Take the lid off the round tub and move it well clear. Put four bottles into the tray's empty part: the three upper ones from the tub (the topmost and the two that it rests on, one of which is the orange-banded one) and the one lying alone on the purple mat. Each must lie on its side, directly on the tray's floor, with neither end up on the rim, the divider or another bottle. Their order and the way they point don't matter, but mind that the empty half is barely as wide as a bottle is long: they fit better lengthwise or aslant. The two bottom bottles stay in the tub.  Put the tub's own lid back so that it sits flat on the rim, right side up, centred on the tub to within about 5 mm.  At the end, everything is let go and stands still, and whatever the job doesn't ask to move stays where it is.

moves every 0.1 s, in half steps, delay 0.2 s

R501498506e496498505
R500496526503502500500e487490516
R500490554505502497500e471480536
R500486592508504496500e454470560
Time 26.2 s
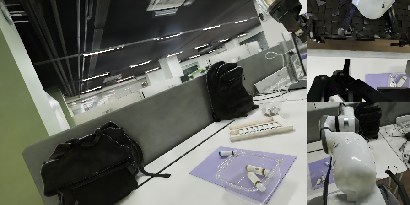C503 R636510372505594466414486451088e663429282

R501484629511506493500e435460591
R502488663512504494500e421456621
R504498693511502493500e411458652
R505512717512500494500e412466680
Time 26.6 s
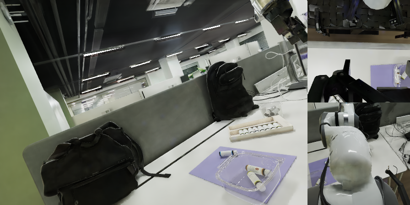C503 R636508383505596471413491452088e659426288

R506528736511500496500e417480703
R506548748508498499500e429500720
R509568754509496502500e444522732
R512590756509494505500e463544734
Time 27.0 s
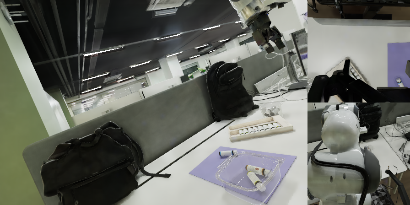C503 R637509411509598480412498453088e649422308

R517608750511494509500e480566730
R522622738510496513500e498584719
R527628722510496516500e515598702
R532630703510496516500e528608682
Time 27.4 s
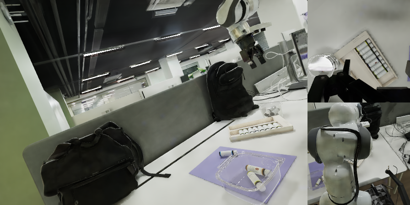C503 R639521446509599487412501452088e643426337

R532626680512498517500e537612658
R530616655511498519500e540608632
R527600627509500518500e539598605
R522578600509500515500e534582579
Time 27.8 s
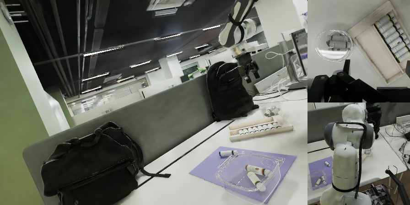C503 R645541472503600492412499452088e645438361

R511550573507500513500e526560554
R502524548505498509500e516536531
R495506529504498508500
R493498518503496505500
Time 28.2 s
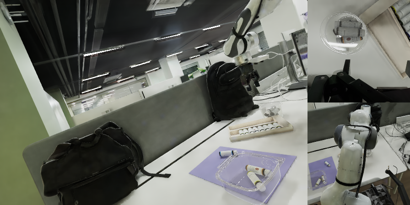C503 R649553485498600496412496453088e649449373

R494498511503496505500
R495500506501498506500
R498502506
R499502504
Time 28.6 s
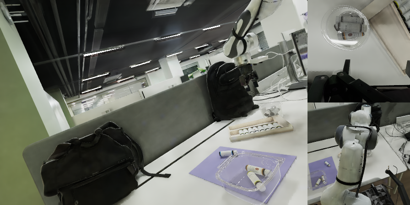C503 R649553487498600497412496452088e650451374

R499502504
hold
hold
hold
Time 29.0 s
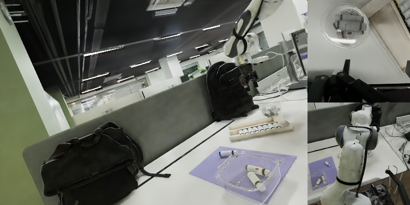C503 R649553488496600497412495452088e650451375

hold
hold
R501500496
R501500496
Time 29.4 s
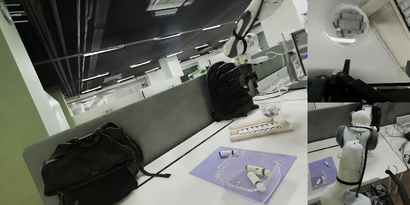C503 R649554488495600497413494452088e651452375

R501500496
R501500496
R501500496
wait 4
R526512506504500495460
R552524511506500489460
R577536519510500485460
R594546524513498480460
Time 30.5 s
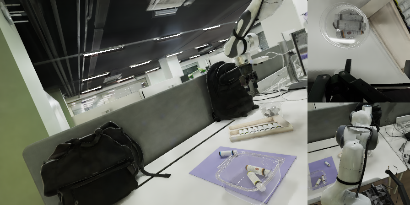C503 R649554488495600497412494452080e651452375

R595550525513496477460
R595550525513496477460
R592548525513496477460
R576538523512496482463
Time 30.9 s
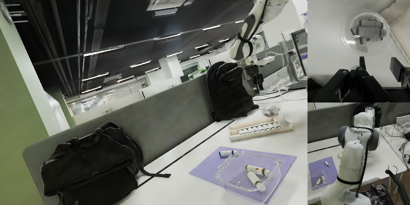C503 R662559490502600500412502453042e652454377

R576538523512496482473
R578538524513496480482
R575542525512496479492
R569548522512496479500
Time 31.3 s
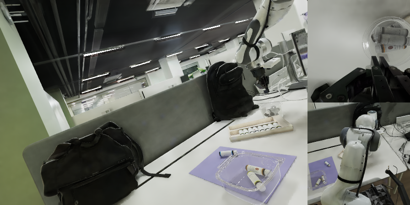C503 R673565493510599504412511453004e654457379

R552552519511496483500
R537554517507496488500
R523540513508498491500
R513534513506498492500
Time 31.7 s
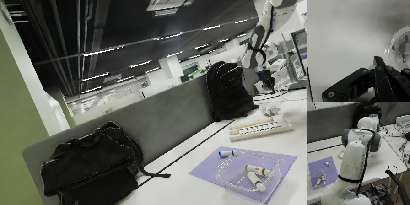C503 R683572495517598508414518453000e655461381

R507528513506498492500
R506524512505498494500
R506522512505498494500
R506522512505498494500
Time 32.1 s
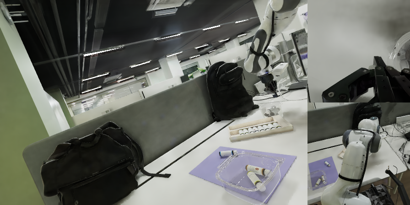C503 R684578495517598508414519453000e656463382

R504520514505498494500
R504520514505500494500
R504520514508500493500
R505518517508500493500
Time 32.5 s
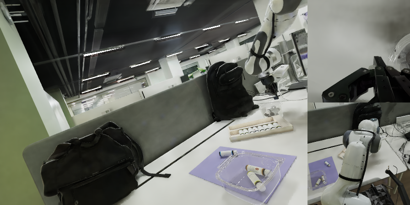C503 R684581494517598508414519452000e656465383

R506514515506500492500
R506510512505500494500
R506504512505500494500
R506502515505500494500
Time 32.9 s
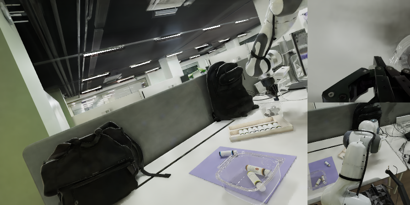C503 R684583494517598508414519452000e656466383

R506500515506500492500
R506500515505500494500
R504502511505500494500
R501502508
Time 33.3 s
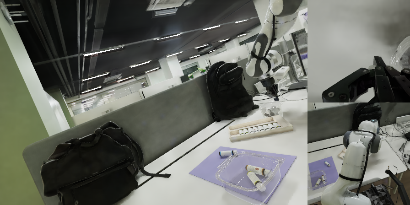C503 R684583495518598509415520452000e656466384

R499502504
hold
hold
hold
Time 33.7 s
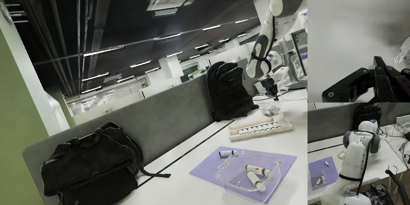C503 R684584496520597511415523452000e656467384

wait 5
R494498495
R488498493
R483498489
R478500485
R483500483
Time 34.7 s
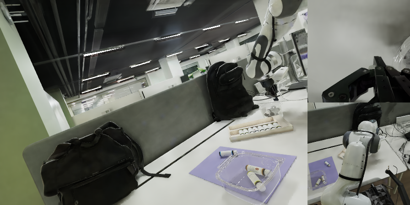C503 R684584496520597511415523452000e655467384

R482498481
R485496477
R486494476
R486494476
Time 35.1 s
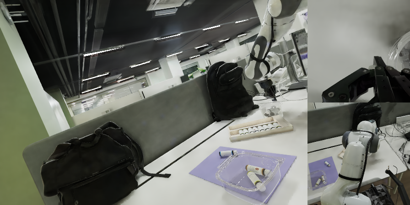C503 R682584496520597511415523452000e654467384

R489492476
R490490477
R493490477
R495490478
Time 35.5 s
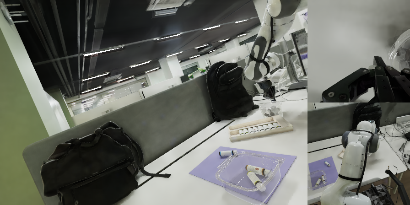C503 R680585496520597511415523452000e654466384

R496490479
R497492482
R497494485
R498496490
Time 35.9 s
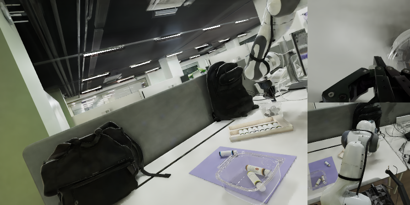C503 R680584495520597511415523452000e653465383

hold
hold
R502502504
R501504506
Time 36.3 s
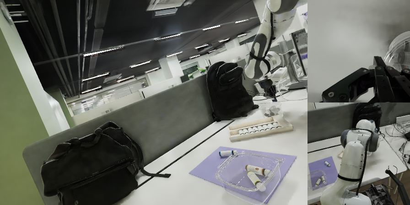C503 R679583493520597511415523452000e653463382

R501502506
R501502506
R501502506
R501502506
R501502506
R501502506
R501502506
R501502506
R501502506
R501504506
R501504506
R500504503
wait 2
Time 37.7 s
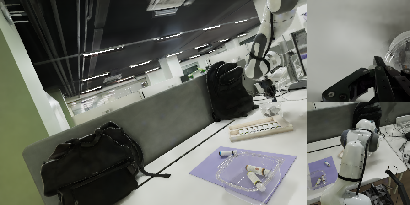C503 R679583493520597511415523452000e653463382

hold
R500494500
R503490500
R503490500
R503492497
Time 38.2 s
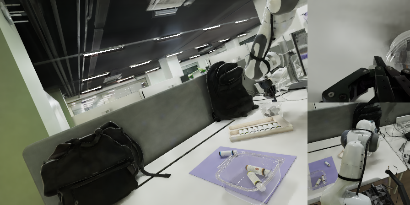C503 R679583494520597511415523452000e653464383

R502494494
R502496494
R501496493
R501496493
R501496493
R501496493
R501496493
R501496493
R499496494
R501496496
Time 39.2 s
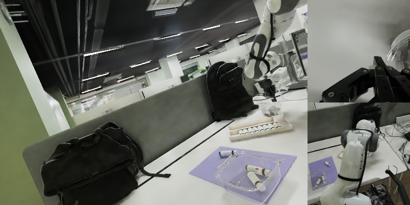C503 R680583494520597511415523453000e653464383

R500494497
R500496497
hold
hold
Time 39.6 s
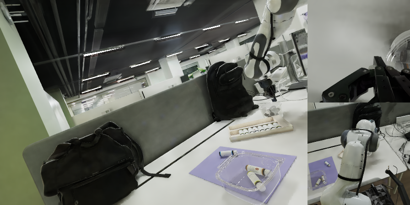C503 R680582494521597511415523453000e653464383

hold
hold
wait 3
R498502499500500503540
R498500499502500501540
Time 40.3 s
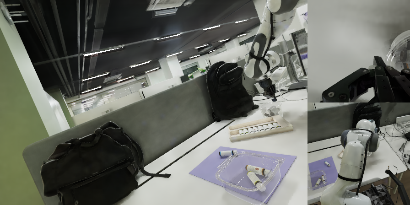C503 R680582494521597511415523453000e653463382

R497500500502500501540
R497500500502500501534
R494500501502500501525
R494502501502500501516
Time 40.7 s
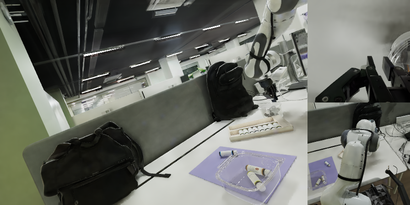C503 R680582493521597510415523453026e653463382

R496502502502500501507
R499500504
R499498504
R499498504
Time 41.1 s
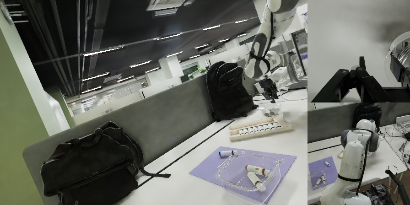C503 R680582493520597510415523453047e653463382

hold
hold
hold
hold
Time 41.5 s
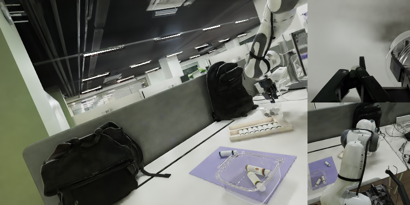C503 R679582493520597511415523453047e653463382

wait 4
R498476499505500491500
R495450496509498482500
R477444484516498467500
R460444470522500456500
R440456457524502450500
R430464446526502452500
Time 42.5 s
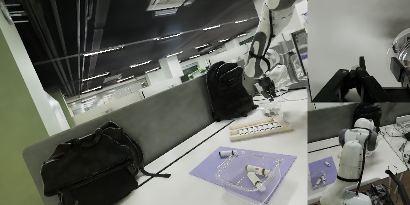C503 R679577494527595517418532453047e649459380

R429468445527502450500
R433466446529500451500
R437466454529500451500
R437466460530500453500
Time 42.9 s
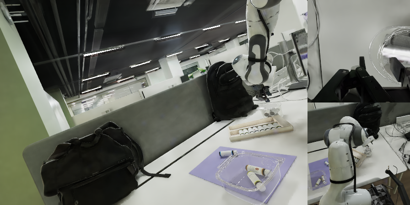C503 R668573488548583527428556458047e631453374

R438470466532500451500
R440476472533500447500
R442482479533498447500
R443486491534498448500
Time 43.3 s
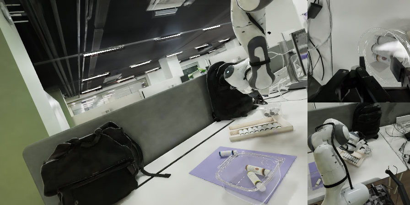C503 R657572478564568537442574466047e613453367

R461482507528496459500
R469480516527496460500
R474476523526496464500
R476474527523496468500
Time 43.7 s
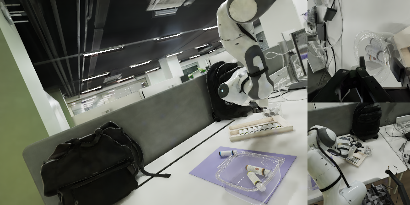C503 R649574471575551542457586473047e598458361

R475478534524494470500
R476480540521492473500
R478484544522492476500
R481480546519492479500
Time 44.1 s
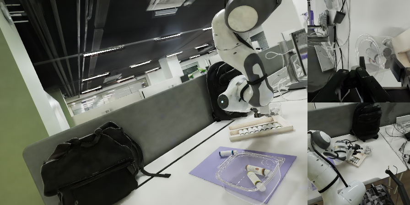C503 R648576468581540543466591478047e592464359

R482480547518492481500
R481480549518492484500
R482480547517492485500
R481478546517492485500
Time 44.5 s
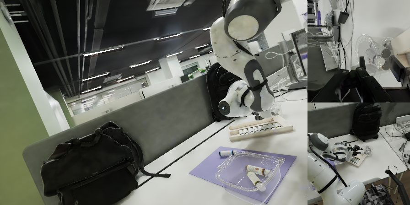C503 R648578468582535544471594480047e589468359

R481478546517492485500
R479476545516492487500
R476474545514492488500
R475472544513492487500
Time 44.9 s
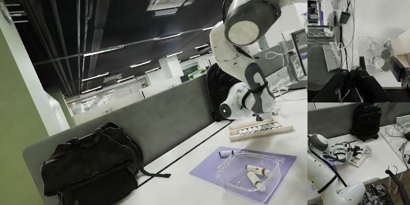C503 R649579468583533545472594482047e588471359

R476470542514492488500
R475470541513492490500
R476472540513492490500
R478476534510492490500
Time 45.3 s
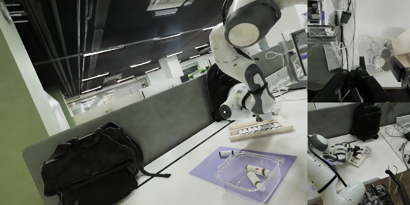C503 R648579469583532545473595483047e587472360

R486484524508494493500
R494492513504496495500
R501498506
R504500501
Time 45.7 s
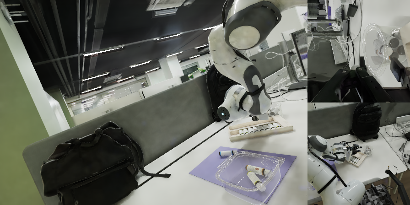C503 R645576474583526549477596486047e586473359

R504500498
hold
hold
R498500496
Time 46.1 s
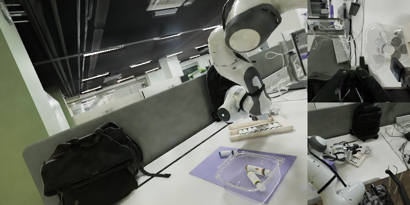C503 R646576474583525550479597487047e586474359

R498500496
R498500496
R498500496
R498500496
R500500497
R501500496
R501500496
R501500496
R501500496
R501502496
R501502496
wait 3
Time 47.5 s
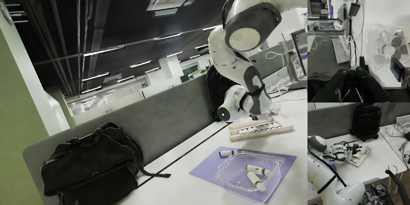C503 R646576474583525550479597487047e586474359

hold
hold
hold
R505508507500500500513
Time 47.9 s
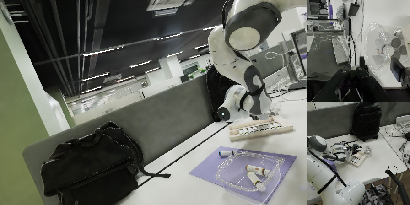C503 R646576474583526550478597487047e586474359

R511514512500500500513
R516516515500500500510
R522520520
R521518519
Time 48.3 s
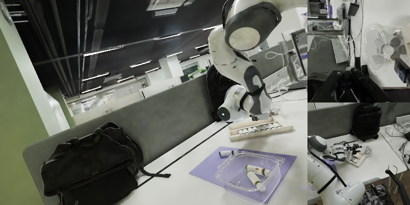C503 R646576474583526550478597486060e586474359

R521518522
R520516523
R514516524
R514514524
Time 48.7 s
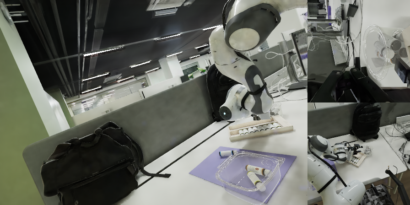C503 R648577474583527549477596486060e587474361

R514514527
R513512528
R515512530
R513512528
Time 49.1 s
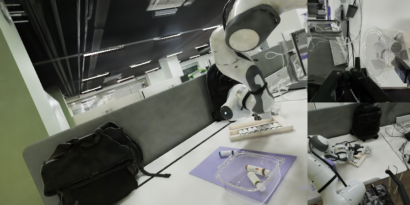C503 R650577474583527549477596485060e588474361

R511512527
R508510525
R506510525
R505510522
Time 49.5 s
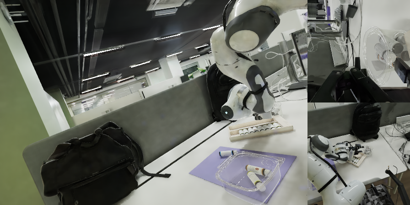C503 R651578475583527549477596485060e588475362

R503508515
R502504510
hold
hold
